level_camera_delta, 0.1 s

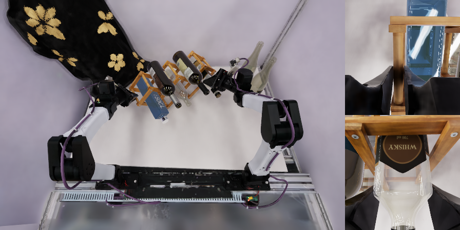R 173 693 594, -64 24 73, 63 70 33, 65. L -221 695 512, 23 58 78, 63 -70 33, 12. Camera 854, -3 87 49, 100 3 0

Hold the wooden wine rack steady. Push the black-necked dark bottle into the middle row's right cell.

R494504510499500499459 L500500500500500500488
